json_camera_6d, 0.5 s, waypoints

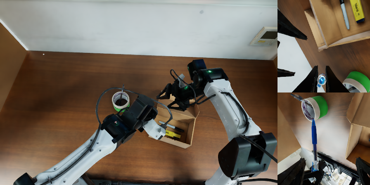R 112 40 700, -69 36 63, 70 55 46, 73. L 57 86 676, 49 -9 87, -53 76 38, 11. Camera 848, 0 -45 -89
{"right": {"position": [0.112, 0.040, 0.700], "rotation": [0.185, -0.754, 0.630, 0.699, 0.552, 0.455], "gripper": 0.073}, "left": {"position": [0.057, 0.086, 0.676], "rotation": [0.694, 0.643, -0.324, -0.529, 0.761, 0.376], "gripper": 0.011}}

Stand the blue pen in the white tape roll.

{"right": {"position": [0.187, 0.043, 0.686], "rotation": [0.280, -0.736, 0.616, 0.579, 0.641, 0.504], "gripper": 0.074}, "left": {"position": [0.017, 0.025, 0.698], "rotation": [0.910, 0.072, -0.408, -0.072, 0.997, 0.015], "gripper": 0.007}}
